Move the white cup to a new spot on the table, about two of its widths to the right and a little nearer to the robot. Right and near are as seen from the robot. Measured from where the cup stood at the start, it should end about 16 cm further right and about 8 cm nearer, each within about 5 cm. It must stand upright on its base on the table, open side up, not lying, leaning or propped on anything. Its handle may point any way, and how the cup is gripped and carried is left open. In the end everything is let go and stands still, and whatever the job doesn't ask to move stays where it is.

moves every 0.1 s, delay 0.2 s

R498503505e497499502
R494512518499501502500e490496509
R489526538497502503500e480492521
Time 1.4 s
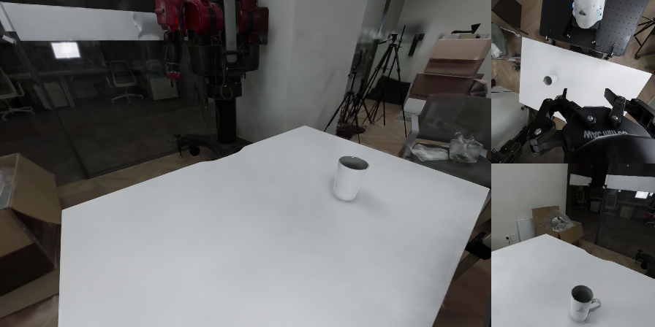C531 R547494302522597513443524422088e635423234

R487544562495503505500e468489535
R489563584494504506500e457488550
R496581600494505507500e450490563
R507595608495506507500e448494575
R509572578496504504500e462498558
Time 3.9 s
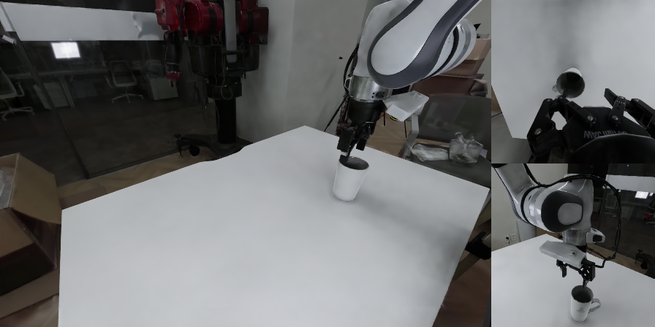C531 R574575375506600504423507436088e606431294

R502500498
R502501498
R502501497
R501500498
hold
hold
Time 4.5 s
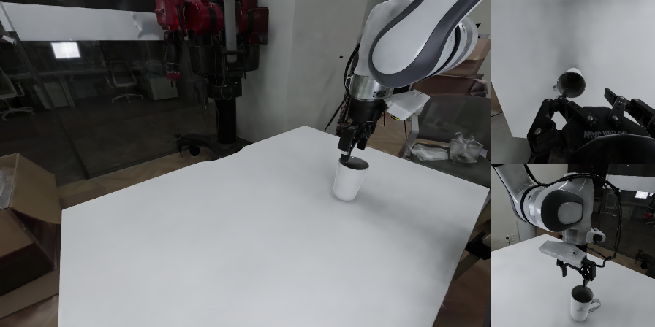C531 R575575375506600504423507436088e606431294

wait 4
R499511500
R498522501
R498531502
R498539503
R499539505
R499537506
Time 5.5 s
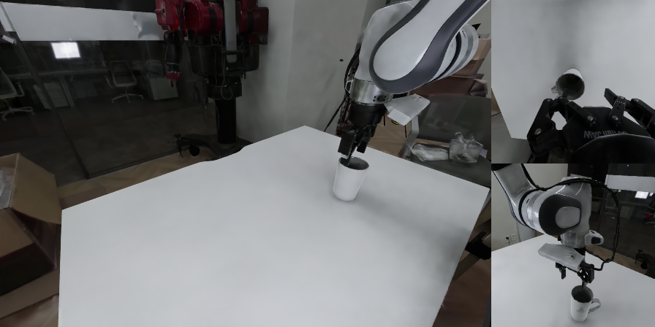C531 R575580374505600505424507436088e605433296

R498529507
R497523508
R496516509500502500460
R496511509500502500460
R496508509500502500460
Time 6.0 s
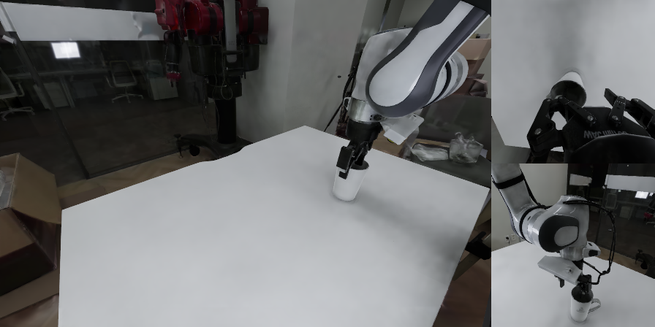C531 R575588373505600504424507435085e603436301

R496507508500502500460
R496507508500502500460
R497508507500502500460
R497508506500502500460
R498506504500502500464
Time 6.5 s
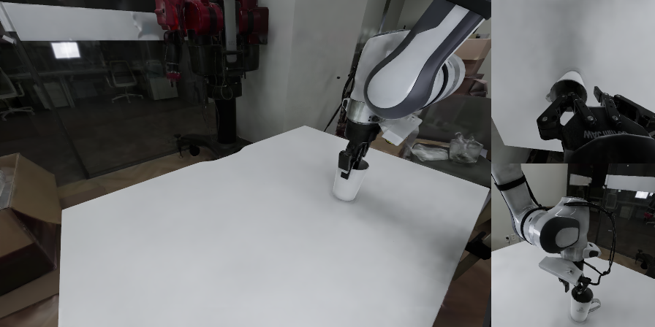C531 R575589375505600505424507435036e602437302

R498504503500501500473
R499501502500500500483
R499499500500500500493
R501499497499500499494
R501499497499500499494
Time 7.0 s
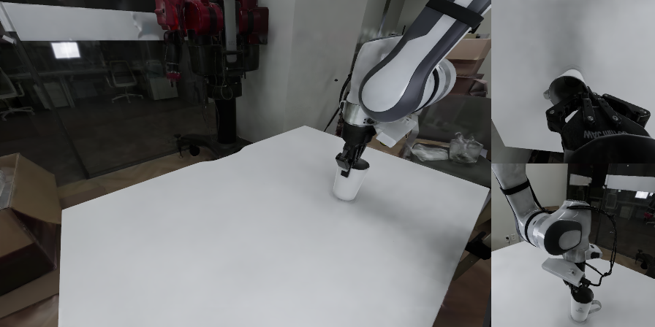C531 R574591376505600505423507437006e602439304

R501499497499500499494
R501499497
R501499497
R501499497
R501499498
R501490498
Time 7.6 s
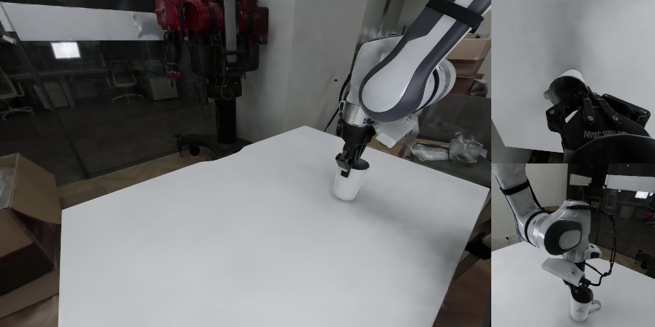C531 R574591376506600504423507436006e602439304

R501481499
R501468500
R500455501
R498458502
R498467501
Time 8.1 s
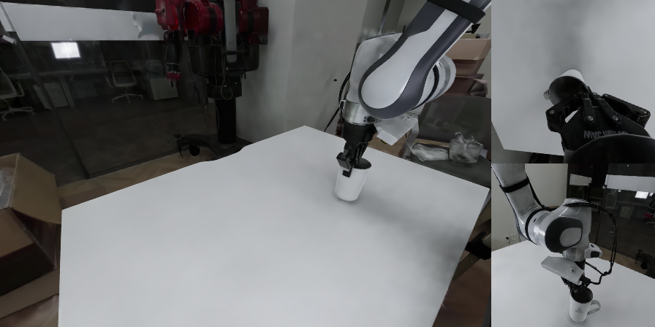C531 R575587375508600502423507437006e602438302

R498479499
R498488497
R498492497
R498492497
R498491498
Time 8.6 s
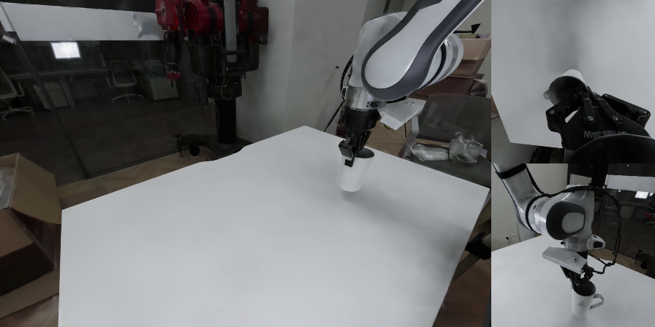C531 R575581376508600503423508437006e604434298

R498492499
R499494499
R499497500
hold
R500502501
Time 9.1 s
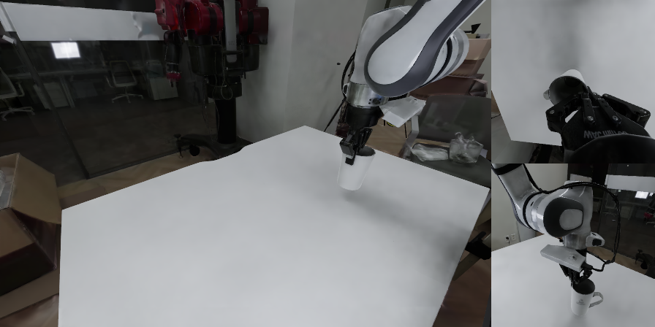C531 R574579375507600504423508437006e605433297

R500502502
R500502502
R500502503
R500502502
R500502502
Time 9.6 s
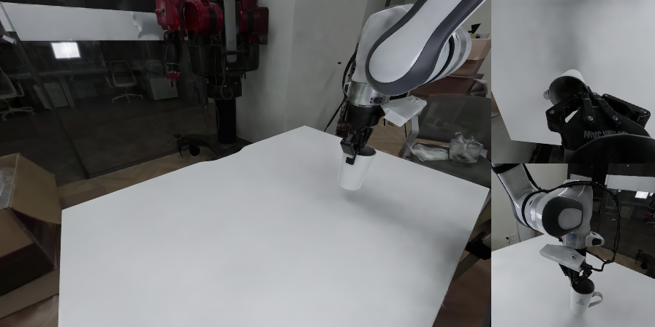C531 R574579375506600504423507437006e605433296

R499502501
R499502501
R499502501
R499502501
R500502501
R500502501
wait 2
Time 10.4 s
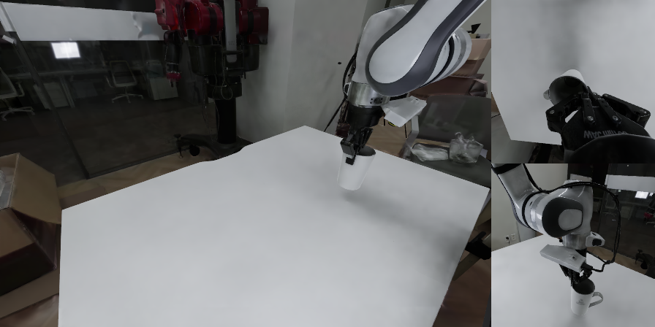C531 R574579375506600504423507436006e605433296

hold
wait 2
R514498505
R529497508
R540495511
R548495511
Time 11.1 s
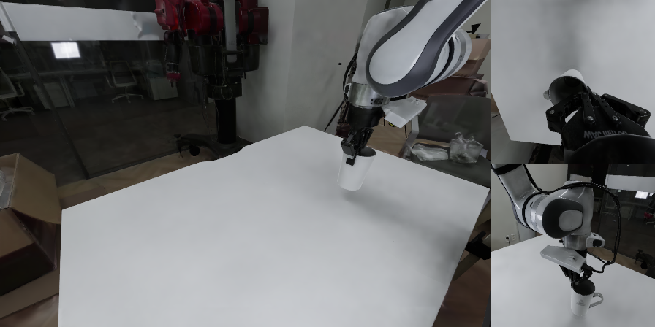C531 R577579376506600504423507437006e606433297

R550496510
R549496508
R535496503
R535498502
R536499502
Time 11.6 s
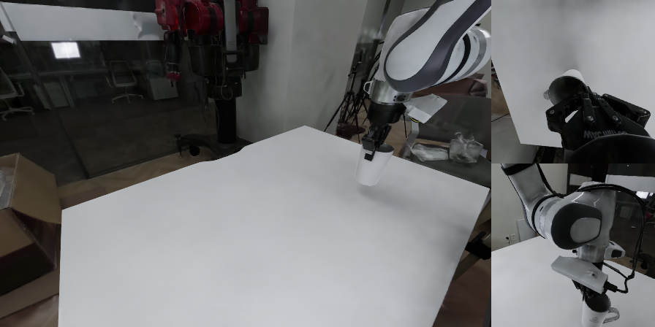C531 R594579382506600503423507437006e611433299

R542501503
R535501502
R534507502
R531512502
R528516502
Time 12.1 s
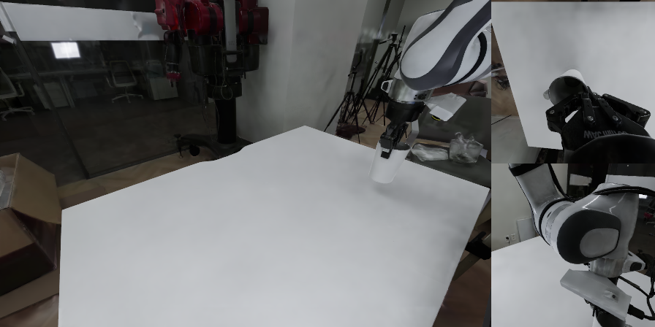C531 R608579385506600504423507437006e615433300

R526516502
R521513502
R513513502
R507512503
R503512503
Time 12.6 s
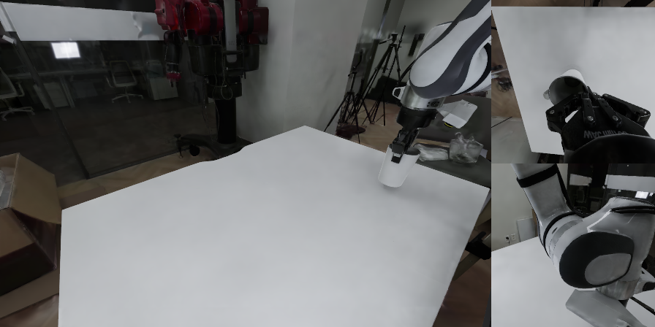C531 R617585385506600504423507437006e618436304

R502511503
R503511503
R503510503
R503510503
R504508503
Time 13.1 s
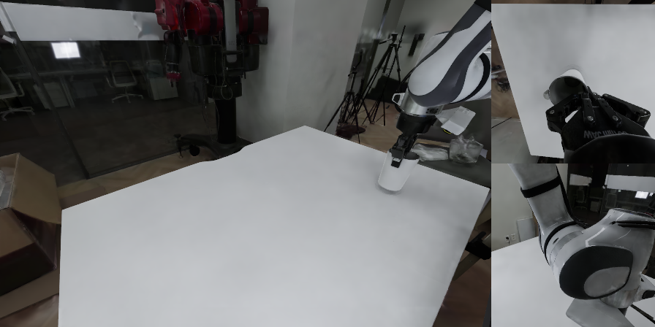C531 R617589385506600504423507437006e618438306

R503506502
R503503502
R503501502
R503501502
R503501501
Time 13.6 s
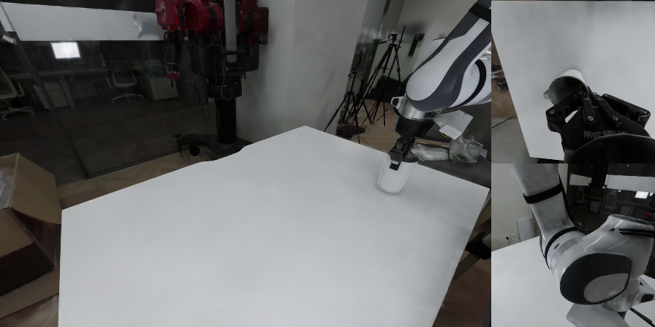C531 R617590386506600504423507437006e618439308

R503501501
R502501501
hold
hold
hold
hold
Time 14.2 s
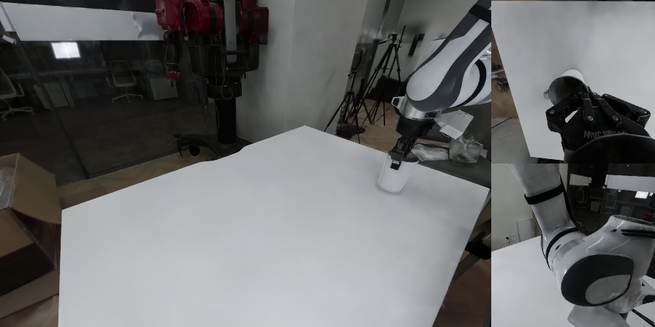C531 R618591386506600504423507437006e618439308

hold
R499501499500500500525
R499501499500500500525
R499501499500500500524
R500501498500500500514
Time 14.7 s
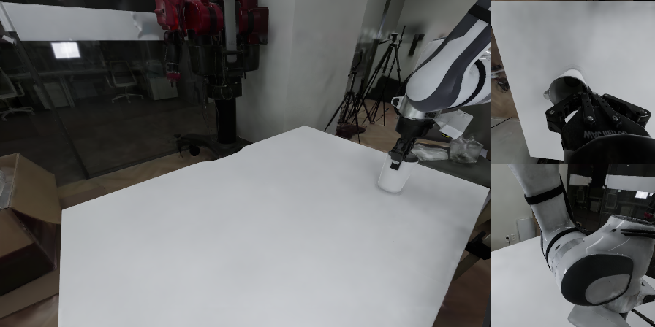C531 R618591386506600504423507436016e618439308

R500501498500500500505
hold
hold
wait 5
R499489498500500500517
R499477498500500500517
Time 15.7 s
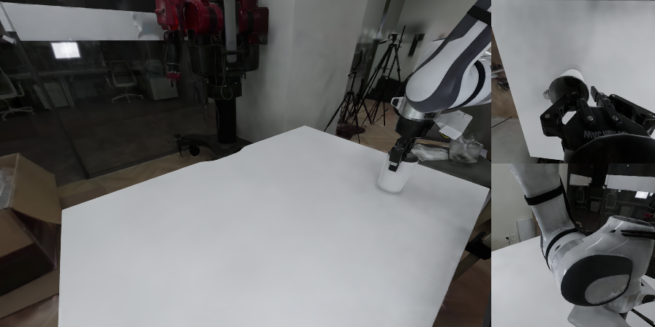C531 R618591386506600504423507436031e617439308

R498456497500500500535
R497436494499500500525
R496422490499500500537
R496414487499500500528
R498435486499500500519
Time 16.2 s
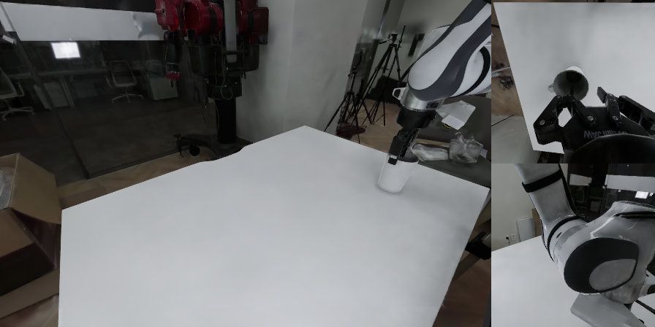C531 R617579388506600505423508436070e618434302

R500460485498500500509
R502483486
R503496488
R502500491
R502498493
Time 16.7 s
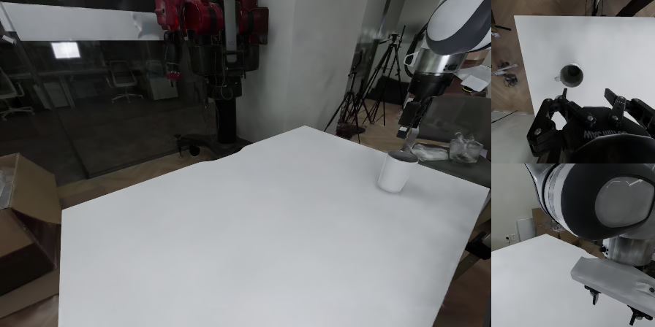C531 R616564386505600506423508436089e619427290

R502496496
R501496498
R501495499
R500496500
R500497500
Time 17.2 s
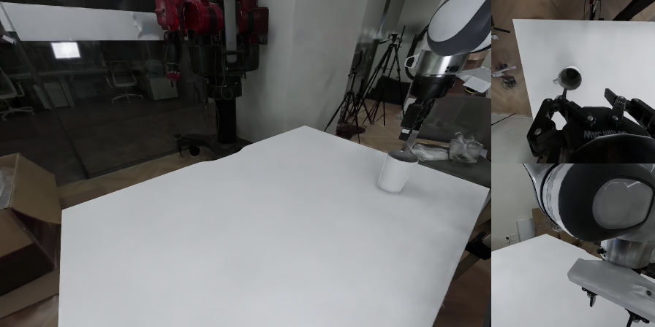C531 R616564385506600504423507436089e619427289

hold
hold
hold
hold
hold
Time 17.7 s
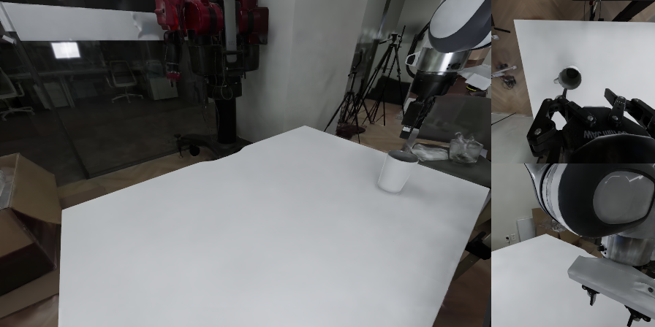C531 R616563385506600504423507436089e620427289

hold
hold
hold
hold
hold
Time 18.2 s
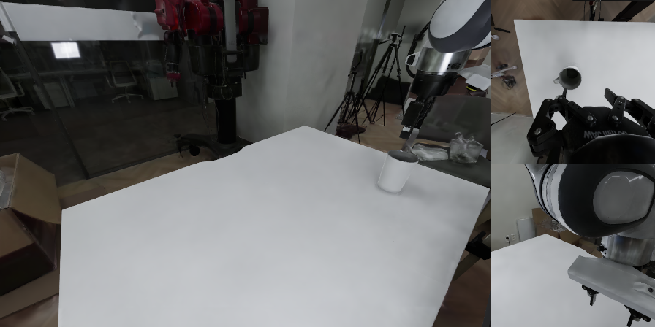C531 R616563385506600504423507436089e620427289

hold
hold
hold
hold
hold
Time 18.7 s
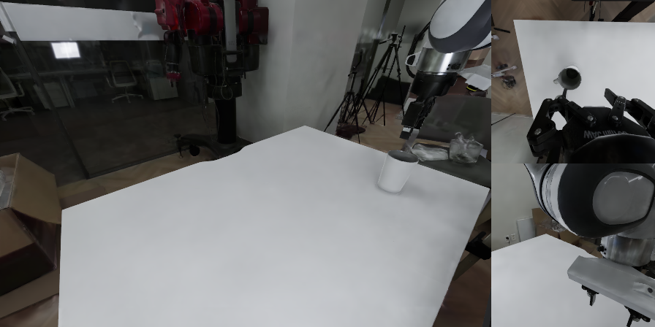C531 R616563384506600504423507436089e620427289

done
